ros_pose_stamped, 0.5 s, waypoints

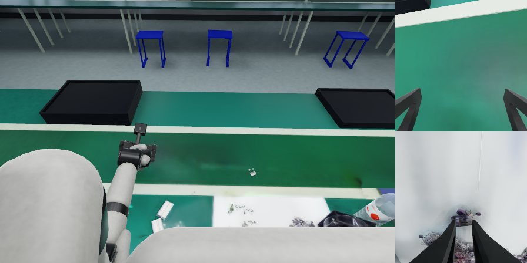R 191 -238 19, 1 0 -100, 100 4 1, 17. L 580 295 108, 71 16 -68, 1 -97 -23, 89. Base. Camera 63 59 741, 70 -1 -71, 0 -100 1
right_pose: {position: {x: 0.1908, y: -0.2382, z: 0.0187}, orientation: {x: 0.692, y: 0.722, z: 0.006, w: 0.005}}
right_gripper: {position: 0.0175}
left_pose: {position: {x: 0.5801, y: 0.2951, z: 0.1083}, orientation: {x: -0.916, y: 0.042, z: -0.386, w: 0.106}}
left_gripper: {position: 0.0894}
base: {forward: 0.0000, left: 0.0000, turn_left: 0.000}

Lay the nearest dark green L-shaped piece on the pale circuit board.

right_pose: {position: {x: 0.1835, y: -0.2356, z: 0.0687}, orientation: {x: 0.688, y: 0.726, z: 0.008, w: 0.006}}
right_gripper: {position: 0.0499}
left_pose: {position: {x: 0.5801, y: 0.2951, z: 0.1082}, orientation: {x: -0.916, y: 0.042, z: -0.385, w: 0.106}}
base: {forward: 0.0000, left: 0.0000, turn_left: -0.001}
